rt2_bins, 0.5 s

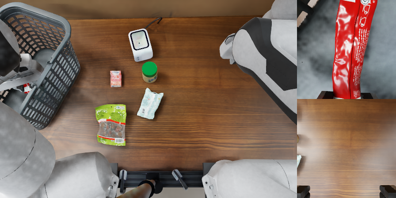R 335 -257 339, 0 2 -100, -2 -100 -2, 78. L 354 535 107, -21 -8 -97, 31 -95 1, 27. Camera 26 26 902, 32 2 -95, 0 -100 -2

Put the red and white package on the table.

0 128 128 128 128 128 128 0 139 96 217 129 126 181 180
